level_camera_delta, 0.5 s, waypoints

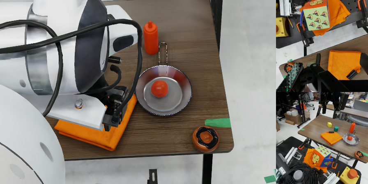R -84 655 295, 2 99 -15, -95 6 29, 70. Camera 930, 0 88 47, 100 0 0

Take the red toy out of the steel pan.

R622527655518506502501
